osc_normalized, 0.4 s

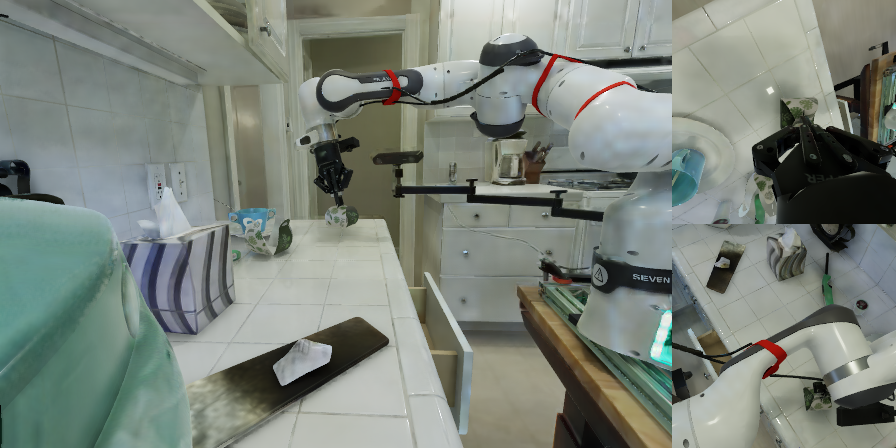R 524 -390 312, -23 12 -97, -87 42 26, 2. Camera 428 550 450, 11 -97 -21, -99 -11 -2

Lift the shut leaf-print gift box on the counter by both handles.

[-0.095, 0.060, 0.011, -0.004, -0.001, -0.476, 1.00]
